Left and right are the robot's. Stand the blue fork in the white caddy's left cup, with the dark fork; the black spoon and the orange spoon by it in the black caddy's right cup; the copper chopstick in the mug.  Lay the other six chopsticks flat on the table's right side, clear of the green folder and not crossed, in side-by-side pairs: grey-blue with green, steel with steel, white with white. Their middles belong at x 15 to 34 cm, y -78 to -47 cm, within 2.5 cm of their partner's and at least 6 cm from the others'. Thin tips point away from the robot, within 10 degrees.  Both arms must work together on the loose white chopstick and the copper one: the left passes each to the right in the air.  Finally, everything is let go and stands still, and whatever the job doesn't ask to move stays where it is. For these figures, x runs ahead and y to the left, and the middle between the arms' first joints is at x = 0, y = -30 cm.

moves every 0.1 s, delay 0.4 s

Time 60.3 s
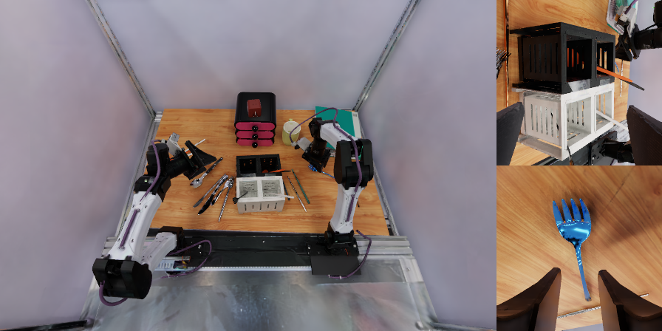C559 R581729384506600495562500578030 L461679364559543569559419501084

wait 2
R502505499501497499500
R502509498501495499500
R503512497501494499500
R503512496500494499500
R504510499501494499500
R504509499501494499500
R504509498501493499500
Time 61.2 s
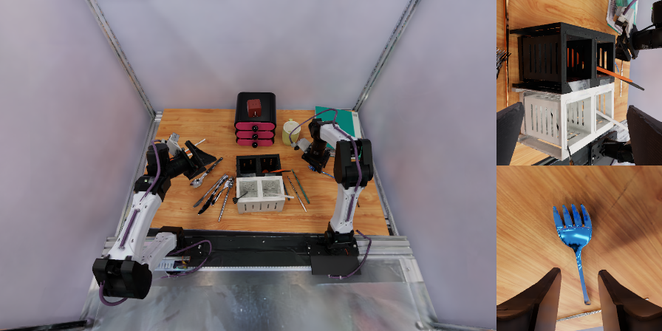C559 R581730384505600495562501579030 L461679364559543569559419501084

R504509497501494499500
R503506498501495499500
R503503500501497499500
R503502498
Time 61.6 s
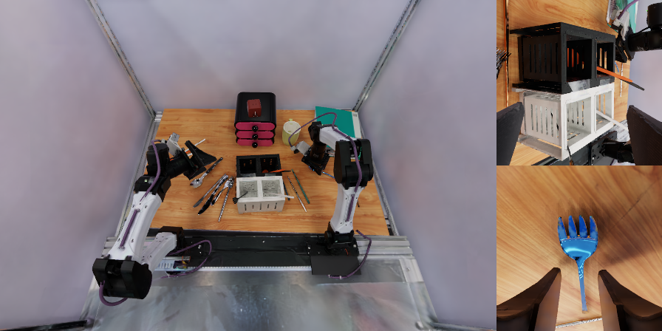C559 R582734383505600495557501582030 L461679364559543569559419501084

R503502498
R503502498
R503502499
R502502498
